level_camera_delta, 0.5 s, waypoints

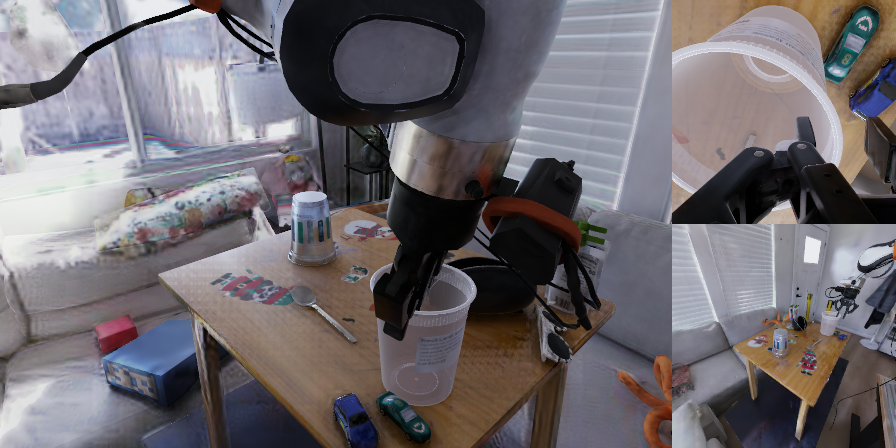R 63 261 382, -12 96 24, -53 15 -84, 36. Camera 392, -1 38 92, 100 3 0

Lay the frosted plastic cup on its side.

R501506504501501498501
